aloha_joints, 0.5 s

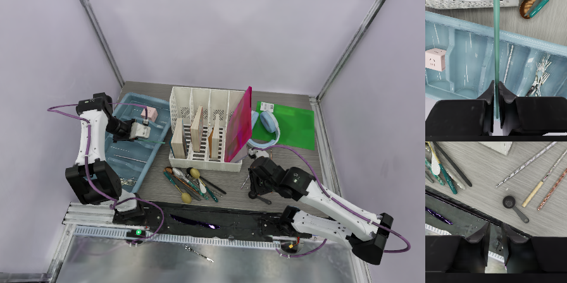R joints 56 49 47 -59 12 31, 117 -158 152, 43 29 -86, 40 -91 -11, 20. L joints 18 83 82 -85 27 110, 264 341 205, 18 -42 -89, -98 0 -20, 4. Camera -185 -2 978, 51 2 -86, 7 -100 2
[0.316, 1.450, 1.424, -1.487, 0.472, 1.917, 0.05, 0.979, 0.864, 0.824, -1.025, 0.202, 0.548, 0.22]

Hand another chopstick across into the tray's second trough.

[0.425, 1.708, 1.548, -1.492, 0.362, 1.881, 0.00, 0.692, 0.787, 0.662, -0.971, 0.189, 0.515, 0.22]
